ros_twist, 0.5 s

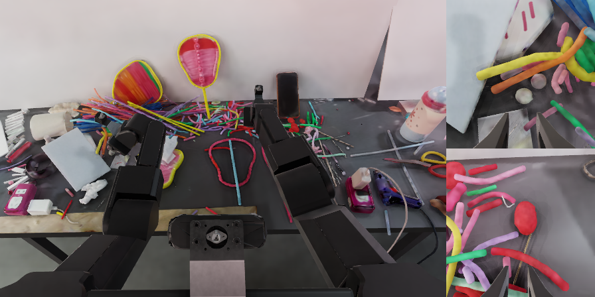R 726 -115 24, 63 7 -78, 2 -100 -7, 16. L 582 356 58, 22 66 -72, 95 -31 0, 24. Camera -21 -14 745, 65 2 -76, -1 -100 -3

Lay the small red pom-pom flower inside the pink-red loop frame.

right_twist: {linear: {x: -0.002, y: -0.001, z: -0.022}, angular: {x: 0.00, y: 0.00, z: 0.00}}
right_gripper: {position: 0.017}
left_twist: {linear: {x: 0.000, y: 0.000, z: 0.000}, angular: {x: 0.00, y: 0.00, z: 0.00}}
left_gripper: {position: 0.025}
